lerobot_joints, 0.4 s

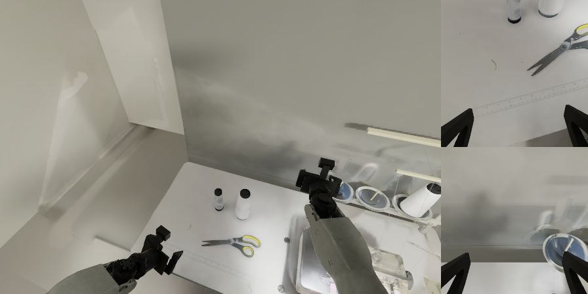R joints 0 -10 8 96 -21 -23 -32, 653 -284 321, 87 -32 -38, -35 -94 -1, 89. L joints 10 63 -59 -100 51 7 -6, 456 256 172, 61 -42 -67, -57 -82 -1, 88. Torso joints -122. Base. Camera 155 60 975, 71 2 -71, 0 -100 -2
{"right_j1.pos": -0.4, "right_j2.pos": -9.7, "right_j3.pos": 7.8, "right_j4.pos": 95.7, "right_j5.pos": -21.3, "right_j6.pos": -23.5, "right_j7.pos": -31.8, "right_grip.pos": 99, "left_j1.pos": 10.5, "left_j2.pos": 62.8, "left_j3.pos": -59.3, "left_j4.pos": -99.7, "left_j5.pos": 51.3, "left_j6.pos": 7.0, "left_j7.pos": -5.6, "left_grip.pos": 98, "t1.pos": -122.1, "forward.pos": 0.0, "left.pos": 0.0, "turn_left.pos": 0.0}

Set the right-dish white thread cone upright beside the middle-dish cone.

{"right_j1.pos": 1.7, "right_j2.pos": -15.6, "right_j3.pos": 0.1, "right_j4.pos": 95.3, "right_j5.pos": -25.3, "right_j6.pos": -22.6, "right_j7.pos": -26.1, "right_grip.pos": 100, "left_j1.pos": 10.5, "left_j2.pos": 62.8, "left_j3.pos": -59.3, "left_j4.pos": -99.7, "left_j5.pos": 51.3, "left_j6.pos": 7.0, "left_j7.pos": -5.6, "left_grip.pos": 99, "t1.pos": -122.1, "forward.pos": 0.1, "left.pos": 0.0, "turn_left.pos": 0.0}
